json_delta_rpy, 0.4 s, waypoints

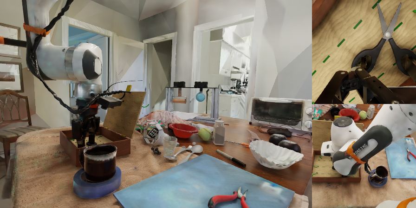R 365 170 29, -3 -1 -100, -76 -65 3, 60. Camera 166 -401 233, 68 73 -9, 74 -68 3

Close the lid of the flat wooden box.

{"arm": {"position": {"x": -0.1, "y": -2.8, "z": 2.6}, "rotation": {"roll": -0.6, "pitch": -0.8, "yaw": 0.1}, "grip": 0.72}}
